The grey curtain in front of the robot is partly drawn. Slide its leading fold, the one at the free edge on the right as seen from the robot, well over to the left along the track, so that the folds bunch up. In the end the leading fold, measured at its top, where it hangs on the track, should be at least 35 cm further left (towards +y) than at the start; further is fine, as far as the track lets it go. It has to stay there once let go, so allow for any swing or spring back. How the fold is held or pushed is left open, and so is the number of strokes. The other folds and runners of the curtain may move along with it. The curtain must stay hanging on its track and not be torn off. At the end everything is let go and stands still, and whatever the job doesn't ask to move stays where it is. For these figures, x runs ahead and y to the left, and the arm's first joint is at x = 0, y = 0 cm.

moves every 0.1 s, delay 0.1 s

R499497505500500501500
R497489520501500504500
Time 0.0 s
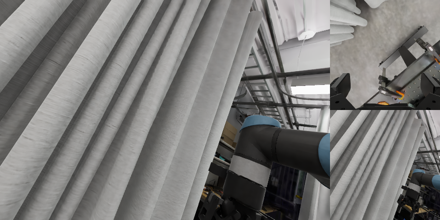C489 R552544329500600500598501519085

R495476544503500509500
R495460574507500514500
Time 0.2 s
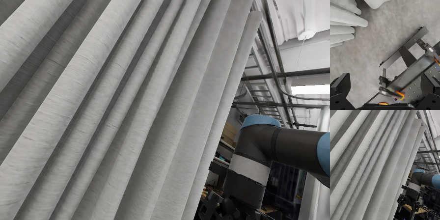C489 R552543331498600500598502519085

R501443605511500519500
R503452590510500516500
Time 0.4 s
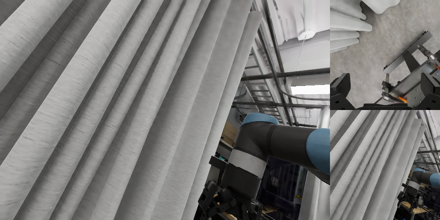C489 R551539338493600502598506519085

R515439611514499518500
R532427630520498518500
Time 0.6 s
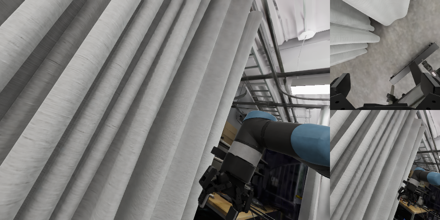C489 R551532350485599507597513520085

R530439607517498514500
R552425626523498514500
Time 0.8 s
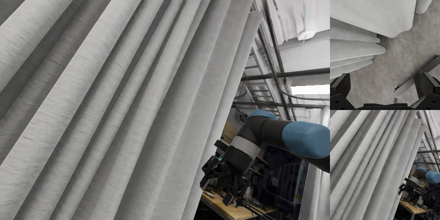C489 R553524364478597513596519521085

R544443593518498510500
R567429610524498509500
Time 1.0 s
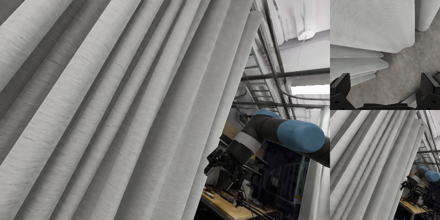C489 R558516378472594521594523524085

R555446582519499506500
R580430597525498505500
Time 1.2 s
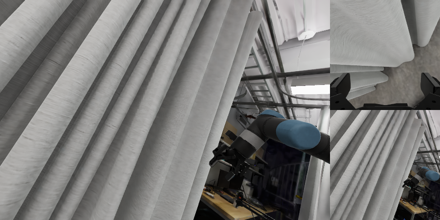C489 R564508390468590529593524527085

R564446573520499503500
R589432584526498501500
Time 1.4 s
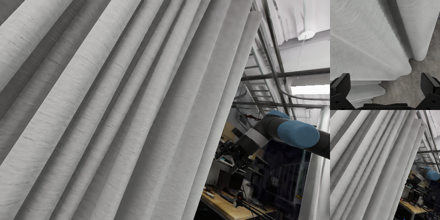C489 R572501401466587537593524529085

R571448562520499500500
R594437568524499497500
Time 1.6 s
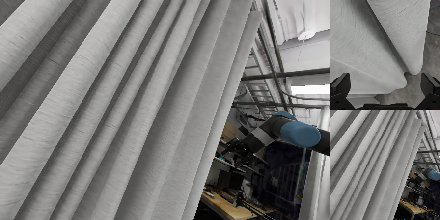C489 R581493411465582545592522532085

R609431566527499494500
R590444551522499495500
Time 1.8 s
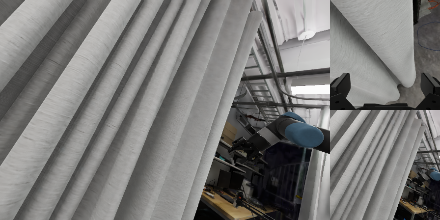C489 R591486419465578552592518534085

R595443546522499493500
R587450536519500492500
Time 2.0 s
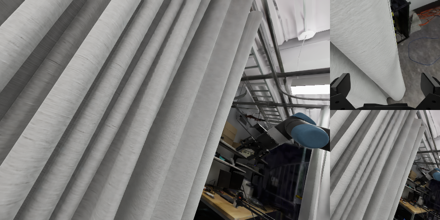C489 R604478426467573560592512536085

R573459527516500493500
R552472518511500495500
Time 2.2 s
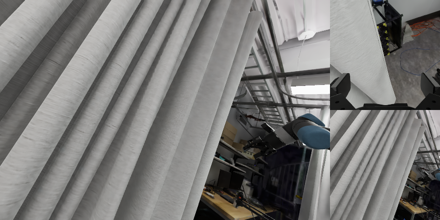C489 R614472430469569566593506537085

R533483510507500497500
R518492505503500499500
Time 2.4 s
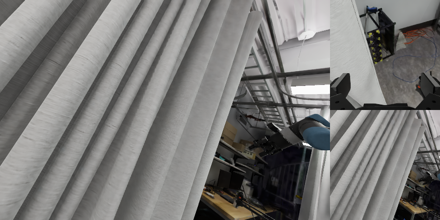C489 R621468433471566570593502538085

R509497503
R504499502
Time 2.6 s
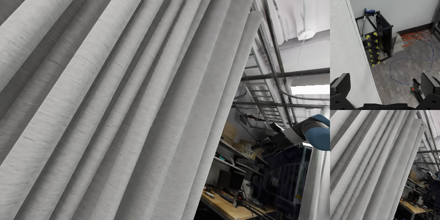C489 R624467434471565571593500538085

R502500501
hold
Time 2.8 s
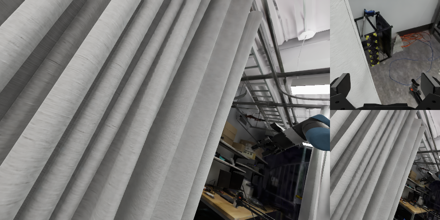C489 R624466434471564571593500538085

hold
hold
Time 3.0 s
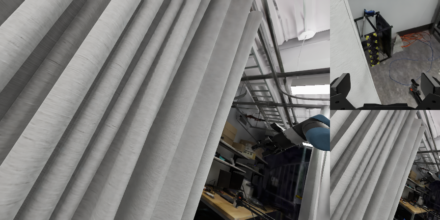C489 R624466434471564571593500538085

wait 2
R500499504501500500500
R501495514503501500500
R501489529506501500500
R500482548510501501500
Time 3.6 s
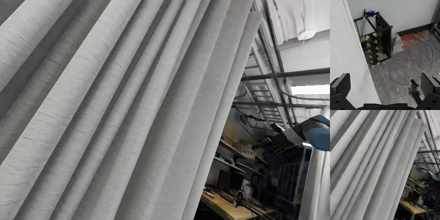C489 R625466435471564571593500537085

R498476566513501502500
R494472582517501504500
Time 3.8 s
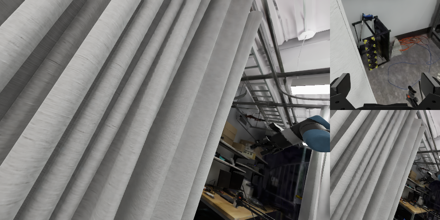C489 R625464440471561574593499537085

R489470595520500505500
R481470603522499507500
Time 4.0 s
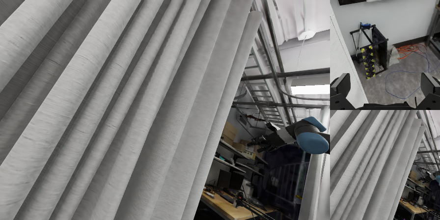C489 R625461449471556577593498536085

R473473606524498508500
R464478605525496510500
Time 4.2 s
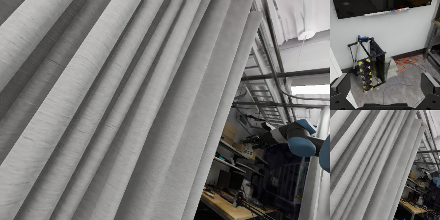C489 R624457462470548582593497536085

R455485600525495511500
R448492592525493512500
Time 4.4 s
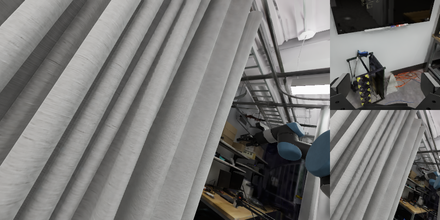C489 R620454475467539586593497537085

R443500582524492513500
R441506570522491512500
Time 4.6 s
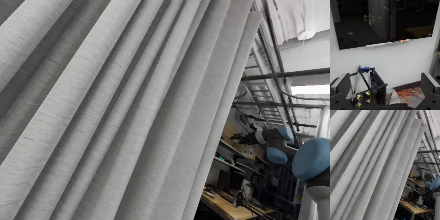C489 R615453486464528589592497538085

R442511557520491512500
R446514545517491510500
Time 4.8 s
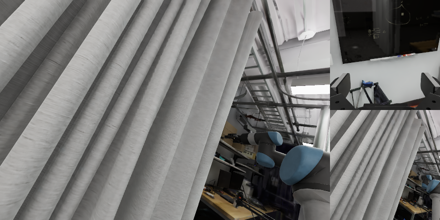C489 R608453496459517590591498541085

R453514533514492509500
R464512522510494506500
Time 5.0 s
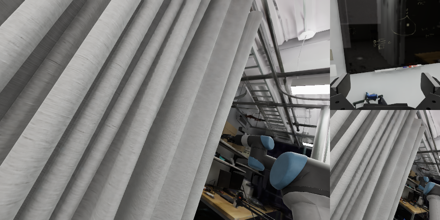C489 R602455502456509589590499545085

R475509513506496504500
R484506507503498502500
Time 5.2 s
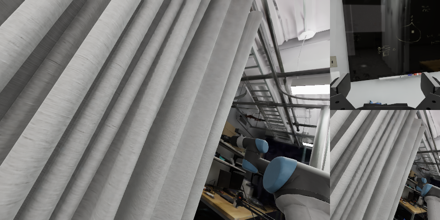C489 R597456505453503588588500547085

R491503503
R494502501
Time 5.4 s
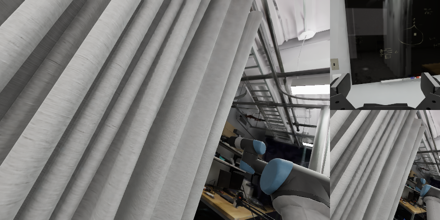C489 R595457506452501588588500548085

R496501501
R497500500
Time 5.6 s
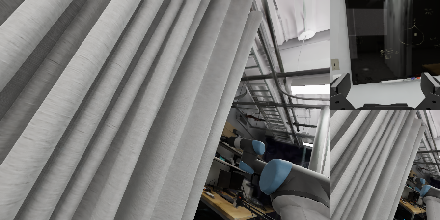C489 R595457506452501588588500548085

R498500500
hold
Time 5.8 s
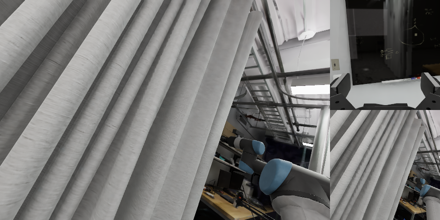C489 R594458506452501588588500548085

hold
hold
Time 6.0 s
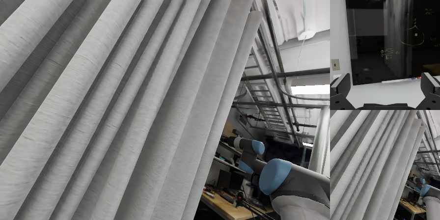C489 R594457506452501588588500548085

R496500496500499500500
R492500492500498500500
R488500487
R485499483501497500500
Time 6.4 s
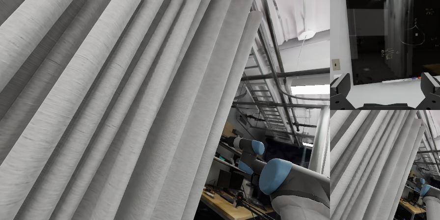C489 R593458505451501587587500549085

R483498481501497500500
R482497480501497500500
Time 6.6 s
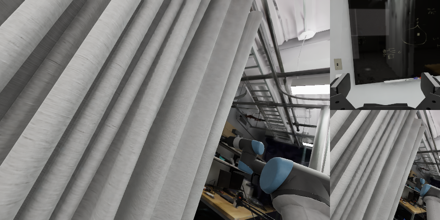C489 R592458504451501587587500549085

R484497481500497500500
R483497481500497500500
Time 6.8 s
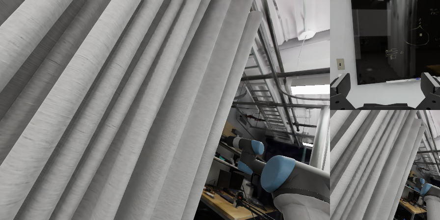C489 R590458502450500586586500550085

R483497481500497500500
R483497480500497500500
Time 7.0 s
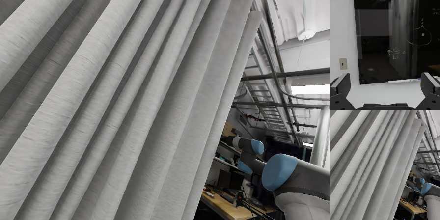C489 R588458500449500586586500551085

R482497480500497500500
R482497479501497500500
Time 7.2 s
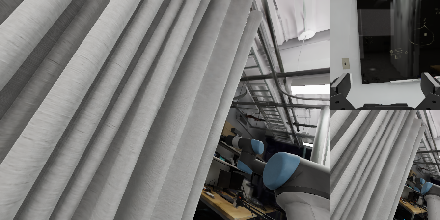C489 R586458498448501585585500552085

R482497479501497500500
R482497479501496500500
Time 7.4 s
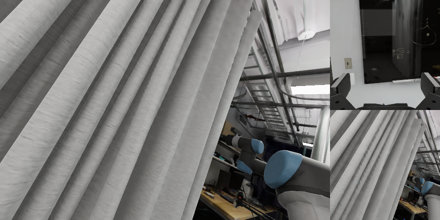C489 R584458496447500585585500553085

R482497479500496500500
R482497479500497500500
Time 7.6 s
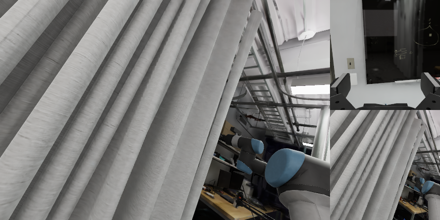C489 R582458494446500584584500554085

R482497479500497500500
R482497479
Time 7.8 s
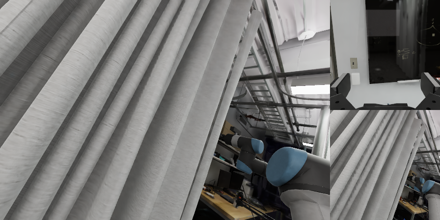C489 R580458492444500583583500556085

R482497479500497500500
R481497479501497500500
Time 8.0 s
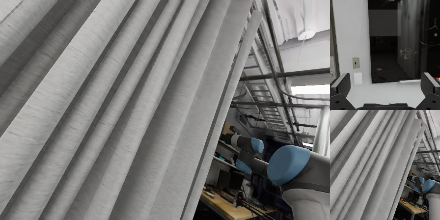C489 R578458489444500583583500556085

R481497479501497500500
R481497479501497500500
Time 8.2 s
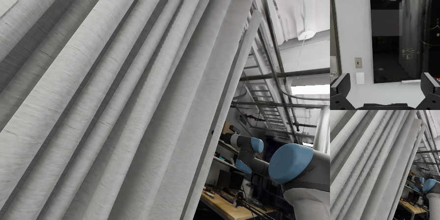C489 R575458487443500582582500557085

R482497479500497500500
R482497479500497500500
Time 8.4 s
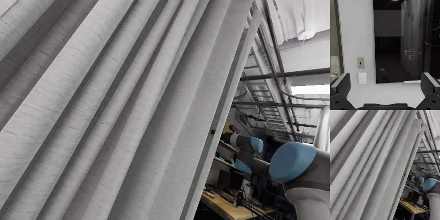C489 R573458485442500581581500558085

R482497479
R482497479
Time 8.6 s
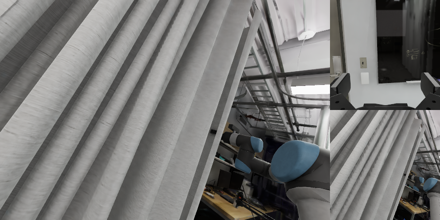C489 R571458483441500581581500559085

R482497479500498500500
R482497479
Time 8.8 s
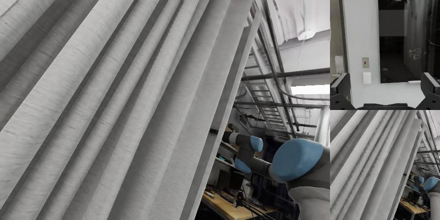C489 R569458481440500580580500560085

R482498479500498500500
R482498478
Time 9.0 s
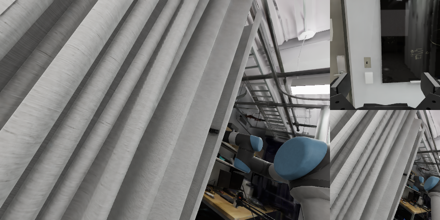C489 R567458479440500580580500560085

R482497479501498500500
R482496478
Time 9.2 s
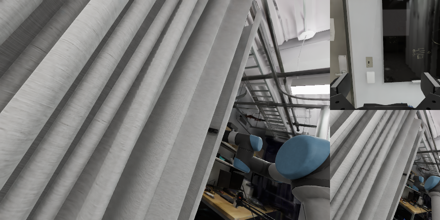C489 R565458477439500579579500561085

R482496478
R482496478
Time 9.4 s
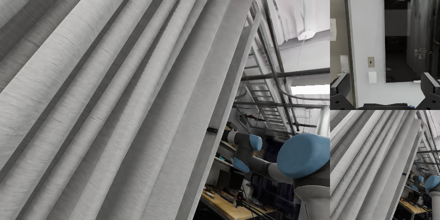C489 R563458474439500579579500561085

R482496478
R482496478500499500500
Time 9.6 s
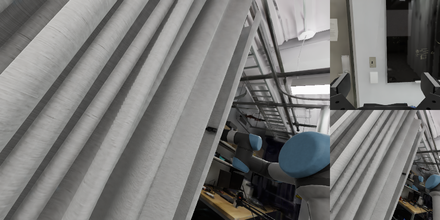C489 R561458472439500579579500561085

R482496478
R482496478
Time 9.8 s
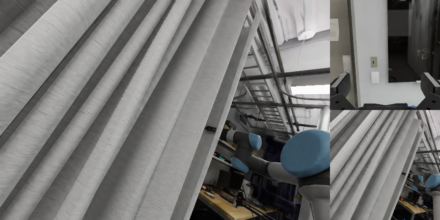C489 R559458470438500579579500562085

R482496478
R482496478501498500500
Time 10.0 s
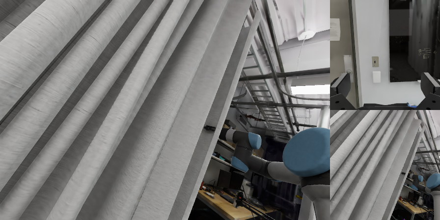C489 R557459468438500579579501562085

R482496478
R481495477
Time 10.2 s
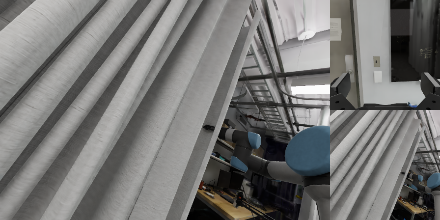C489 R555459466438500578578501562085

R481495477
R481495477
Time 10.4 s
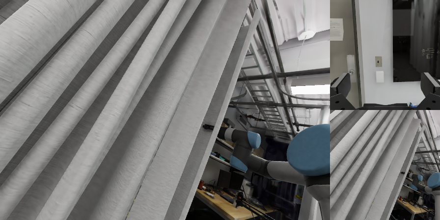C489 R553459464437500578578501563085

R481495477
R482496477
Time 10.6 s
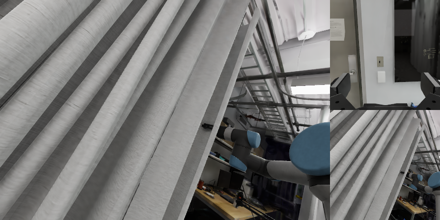C489 R551459462437500578578500563085

R482496478
R482496478
